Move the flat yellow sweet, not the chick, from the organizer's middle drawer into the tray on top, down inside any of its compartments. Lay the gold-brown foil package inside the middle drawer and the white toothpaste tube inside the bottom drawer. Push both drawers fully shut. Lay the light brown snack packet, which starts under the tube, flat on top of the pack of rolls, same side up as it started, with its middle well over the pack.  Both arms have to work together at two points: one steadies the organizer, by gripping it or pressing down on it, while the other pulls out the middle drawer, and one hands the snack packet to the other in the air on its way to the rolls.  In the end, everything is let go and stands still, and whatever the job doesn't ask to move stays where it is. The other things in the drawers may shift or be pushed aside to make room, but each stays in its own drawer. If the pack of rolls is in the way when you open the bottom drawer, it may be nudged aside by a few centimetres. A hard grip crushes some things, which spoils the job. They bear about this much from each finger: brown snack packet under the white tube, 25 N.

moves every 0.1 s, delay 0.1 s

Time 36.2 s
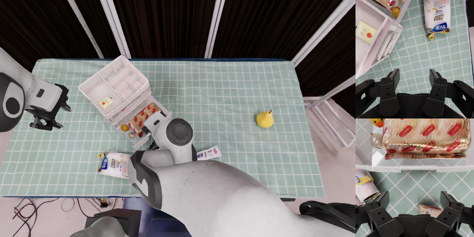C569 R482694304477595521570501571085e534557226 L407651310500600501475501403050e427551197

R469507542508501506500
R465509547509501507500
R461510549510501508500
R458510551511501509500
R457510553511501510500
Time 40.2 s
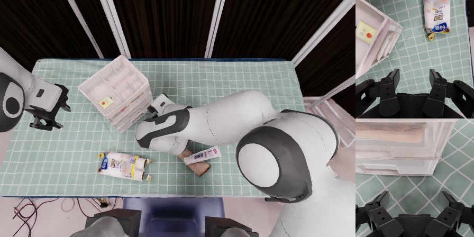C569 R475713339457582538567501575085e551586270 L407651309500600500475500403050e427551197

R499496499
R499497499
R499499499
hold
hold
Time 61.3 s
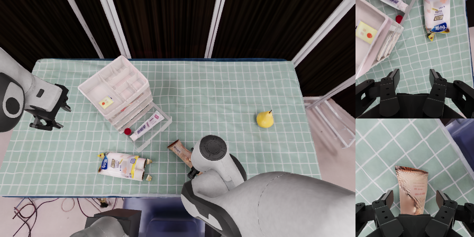C569 R524706277500600500438500422071e553551219 L407651309500600500475500403050e427551197

R501501505
R501501504
R501501504
R501501504
R501500504
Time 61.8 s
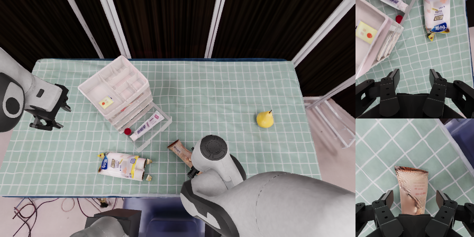C569 R524706278500600500435500424071e553551219 L407651309500600500475500403050e427551197

R501500503
R500500502
hold
hold
hold
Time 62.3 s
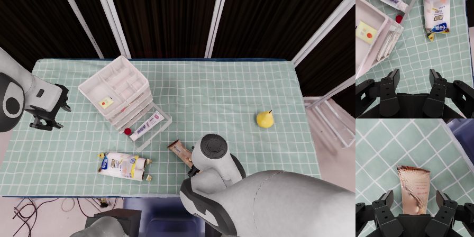C569 R524706279500600500436500423071e551552219 L407651309500600500475500403050e427551197

hold
R500510499 L506504496500502501535
R500520499500501500500 L513507492500505501535
R500528498500502499500 L530515482502511501531
R501533498501501497500 L545522475503516501521
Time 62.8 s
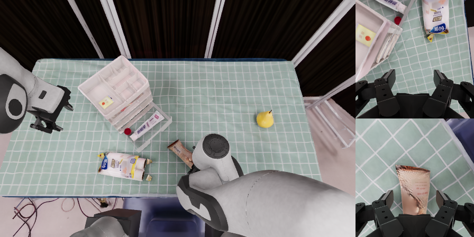C569 R524709278497600500434498425071e547553221 L409652308500600500471500404073e427551195

R501527499501500496500 L560528471504521501512
R502519502500499497500 L569531469505524501500
R502510504 L574532474505525502500
R501503506 L576533478506525502500
R500499506 L576534486505524502500
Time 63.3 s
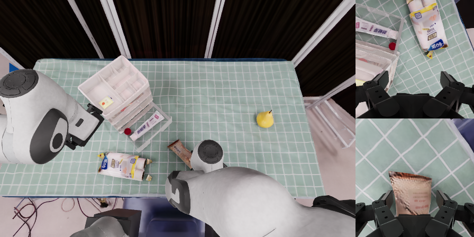C569 R524716277501600499435500424071e536556227 L433664298498600504445502416085e427553188

R499498504 L576536491505524502500
R498498502 L574539497504522502500
R498499501 L574544501503521503500
R499499500500500500482 L572550505501520504500
R500499500500500500482 L572555507500519505500
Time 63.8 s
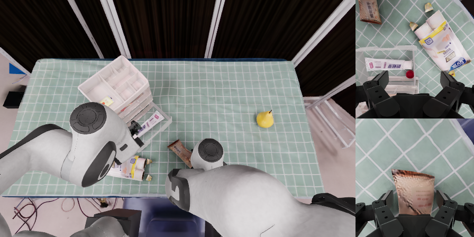C569 R524716278500600500435500424069e536556227 L459677296497599512423506437085e429552196

R500499500500500500484 L568561509500517505500
R500499500500500500495 L565565512500516506500
L556567514500514505500
L548568515499511504500
L533557515499506502500
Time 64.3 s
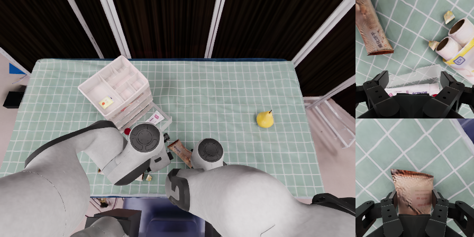C569 R524716278500600500435500424053e536556227 L479697295493598517410501455085e440551221

L522546515498503501500
L512530514
L506517514
L497509519502500500500
L490505523504500501500
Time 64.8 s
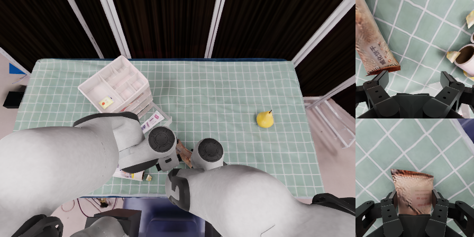C569 R524716278500600500434500424053e536556227 L484707297493599515409499458085e445555239

L482505530506499502500
L477507534508499503500
R499500498 L473509538509499504500
R499500498 L471511540510499505500
R499500498 L470512542511499506500
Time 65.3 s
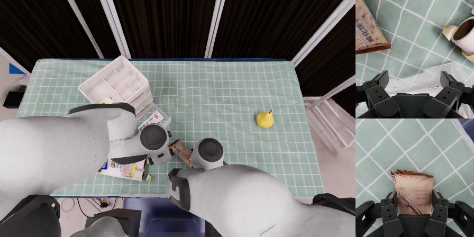C569 R524716278500600500435500424053e536556227 L474707307489596524409500458085e443556242

L469513544512499506500
L469513545512500506500
L469513546513500506500
L473512543511500506500
L476512539509500505500
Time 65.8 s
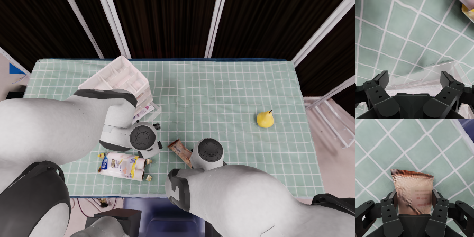C569 R524716278500600500435500424053e536556227 L461709319484591537409501458085e443558248

L482510533507500504500
Re496500497 L485508529505500504500
Re496500497 L489507523503499503500
L491506519503499503500
L493505516503500503500
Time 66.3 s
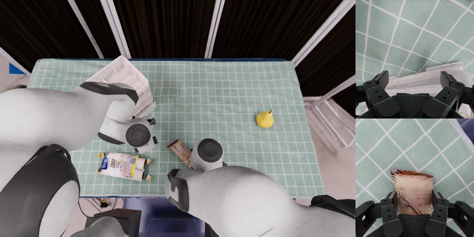C569 R524716278501600500434500425053e535556227 L457710324482590540409501458085e443560252

R502500501 L494505514502500503500
R503500502 L494505514502500503500
R502500502 L494505513502500503500
L495504512502500503500
L497504508
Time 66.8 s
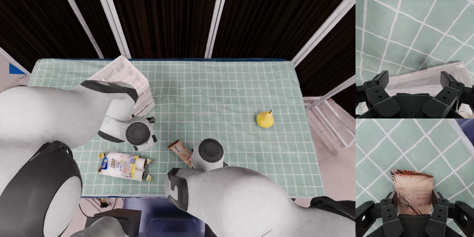C569 R525716278500600500435500424053e535556226 L456711327481589541409500458085e444561253

L500502504
L502501501
hold
L501498499
L500498498
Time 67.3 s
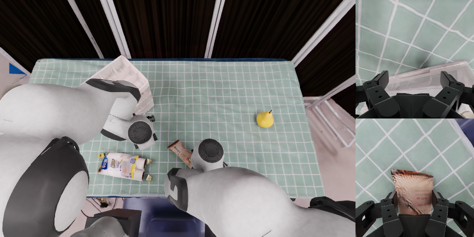C569 R524716278500600500435500424053e535556226 L456712328480588542409499458085e445562254

L499498498
L499498498
L499498498
L499498498
L499498498
L499498498
L499498498
L499498498
L499498498
L499498498
L500499498
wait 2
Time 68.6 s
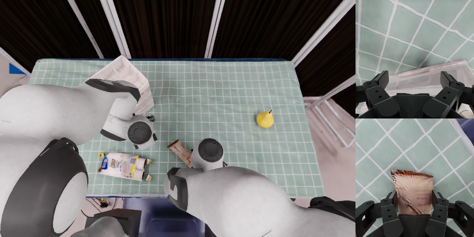C569 R524716278500600500435500424053e535556226 L456711328480588542409499458085e445562254

hold
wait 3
R500495500 L504499497
R500490500 L507497494
R494476501500498500500 L511487487499499497500
R487462500500495501500 L515477481498497495500
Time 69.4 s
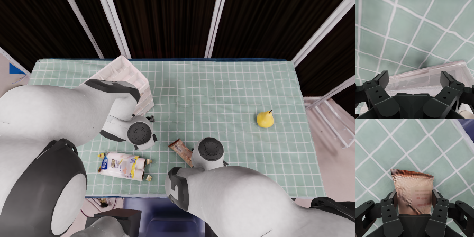C569 R526715280502600500435502424053e538555225 L456711327480589542410500457085e443560251

R470450501500491502500e576481472 L511458476495493490481
R457443501500487504500e578483471 L505441474493490485481
R442442506500484505500e560488476 L496426473490486480485
R434445512500482505500 L488415471487483475500e453470389
R436453514500482503500 L491414463482478470500e444479386
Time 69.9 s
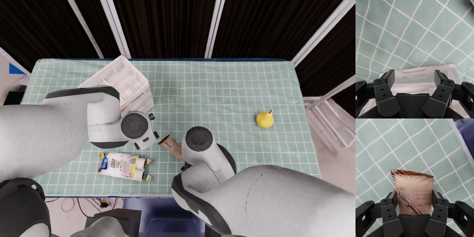C569 R512698284501600500446500416053e551551219 L459696322487594533416508445065e437554236

R440462514500481500500 L495413455477473464500e436489387
R456473510500485499500 L511426443469469459500e437495405
R469482507500488500500 L531438433463466453500e440500424
R484492504500492500500 L549459431461467452500e452502453
R494498501500495500500 L561477435461470454500e467503481
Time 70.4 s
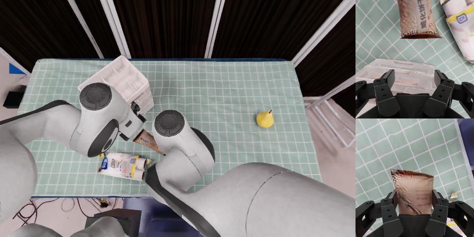C569 R495687289500600501461501408053e553551217 L455678311506599509443511419065e426550216

R498501499499497499500 L556490452468478464500
R499501498 L542498474478486476500
R498500498 L523500494488493488500
R497500498 L512500504494497494500
R497500498 L507499509497499497500
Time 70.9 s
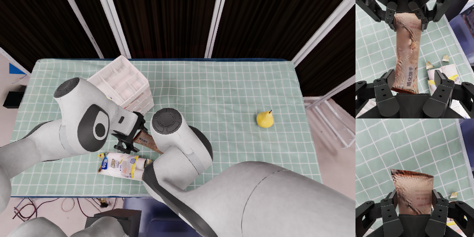C569 R495687289501600500463500407053e552551217 L468676296538591485463500407065e419550211

R498500498 L505498510
L504498510
L504498510
L503499509
L502500506
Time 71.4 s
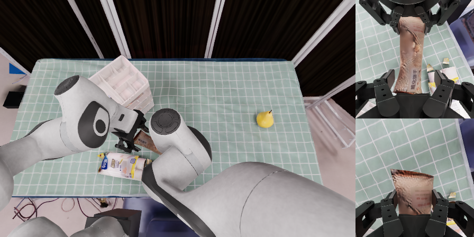C569 R495687288501600500464500407053e552551217 L469676298539591485464500407065e420550213

L501501503
hold
hold
hold
hold
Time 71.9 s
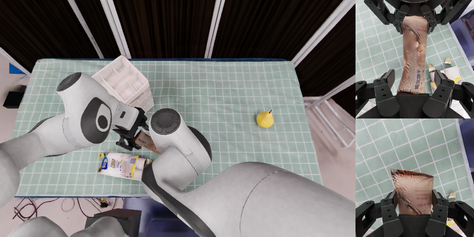C569 R495687288501600500464500407053e552551217 L470676299539591484463499407065e422550215

hold
hold
hold
hold
hold
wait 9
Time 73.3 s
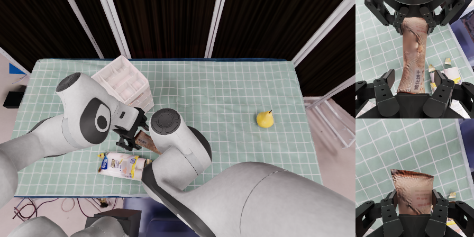C569 R495687288501600500464500407053e552551217 L470676298540590484463499407065e421550215

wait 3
L503510500
L507520499
L511529498501501500500
L513537500
L510535502502502502500
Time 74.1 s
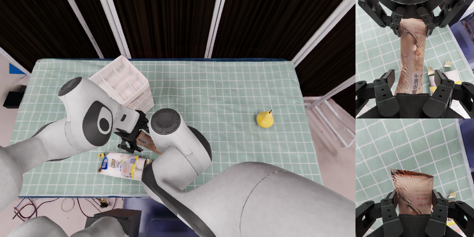C569 R495687288501600500464500407053e552551217 L472680296542589483463500407065e423550217

L507530504502502503500
L503521506502501503500
L501513507502500503500
L501508508
L501505508
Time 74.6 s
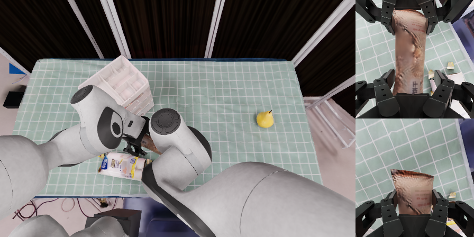C569 R495687288501600500464500407053e552551217 L474686295540590483462499407065e428550222

L501505508
L501505507
L501505506501501501479
L501504505500501501479
L500503504500501501483
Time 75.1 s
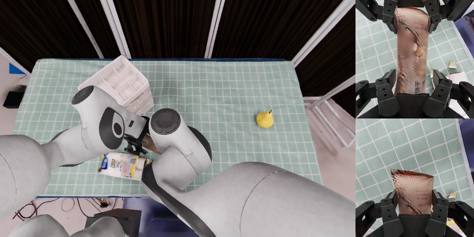C569 R495687288501600500464500407053e552551217 L474687297540590484463501407051e428550222

L500502502500500501493
L499502500
hold
hold
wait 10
R499500500501500501531
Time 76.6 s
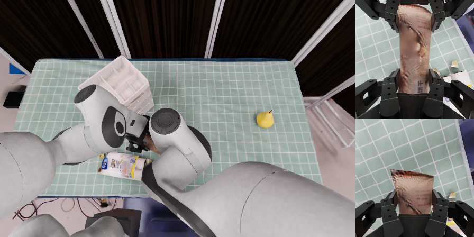C569 R495687288501600500463500407053e552551217 L474687297539591484462500407044e430550224

R499500500501500501531
R500500500500500500529
R501500499500500500519
R501501499500500500510 L502497499
L502497500
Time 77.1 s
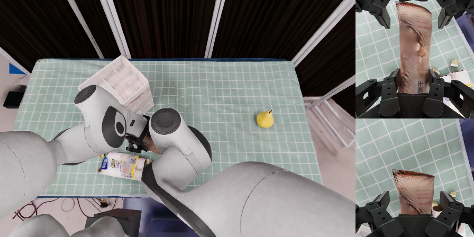C569 R495687289500600500463500407085e552551217 L474688297538591484463500407044e430550224

L502497500
L502497500
L502497500
L502497500
L502497499
L501498499
R501495499 L501499499
R501489499
R503476498 L500500498
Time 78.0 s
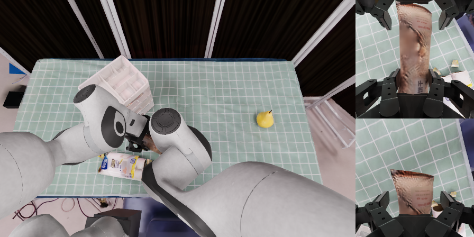C569 R495686289500600500463500407085e554551216 L474687298539591485463501407044e429550224

R505464496 L500500498
R514456491 L494502495
R522452489 L488503493
R535454484 L473506487
R545458479 L460507482
